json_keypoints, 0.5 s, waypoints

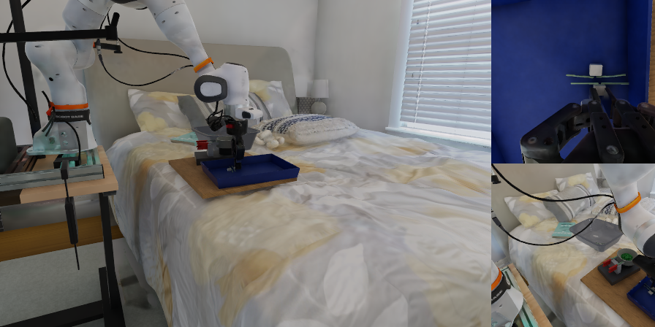R 537 -272 48, 2 2 -100, 16 99 2, 13. Camera 164 -1309 344, 35 90 -25, 93 -36 0
{"arm": {"points": [534.1, -274.1, 168.1, 534.3, -288.1, 47.7, 539.5, -255.4, 48.5]}}

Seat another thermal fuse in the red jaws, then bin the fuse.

{"arm": {"points": [550.0, -277.9, 172.1, 550.9, -285.6, 51.9, 554.1, -265.7, 52.4]}}
